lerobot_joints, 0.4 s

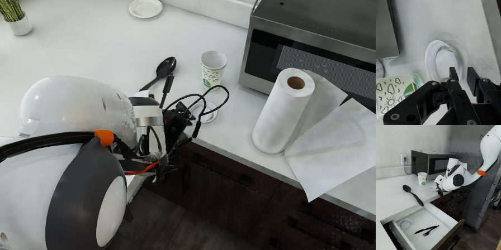R joints 22 19 -3 -124 -105 146 45, 640 141 30, 75 -32 -59, -55 21 -81, 20. Camera 164 -146 794, 49 30 -82, 52 -85 0
{"j1.pos": 22.2, "j2.pos": 19.2, "j3.pos": -3.4, "j4.pos": -124.3, "j5.pos": -105.2, "j6.pos": 146.5, "j7.pos": 44.9, "grip.pos": 23}

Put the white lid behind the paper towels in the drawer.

{"j1.pos": 21.4, "j2.pos": 23.3, "j3.pos": -3.6, "j4.pos": -120.0, "j5.pos": -106.2, "j6.pos": 147.6, "j7.pos": 45.6, "grip.pos": 23}
